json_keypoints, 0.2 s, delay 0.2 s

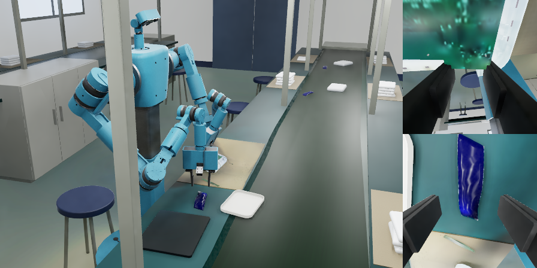R 359 -190 83, 1 1 -100, -97 -25 -1, 61. L 240 117 74, -43 -4 -90, -7 -99 8, 30. Camera 901 -1678 879, -32 88 -34, 94 34 0
{"right": {"points": [357.6, -191.3, 203.5, 398.1, -180.0, 83.9, 319.2, -200.4, 83.1]}, "left": {"points": [291.7, 121.9, 182.1, 237.9, 91.9, 76.1, 241.3, 141.5, 72.1]}}

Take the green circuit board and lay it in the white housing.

{"right": {"points": [357.7, -193.3, 202.5, 398.0, -184.0, 82.7, 319.1, -203.7, 82.3]}, "left": {"points": [287.3, 122.7, 179.1, 233.1, 107.5, 72.7, 234.9, 127.4, 70.8]}}
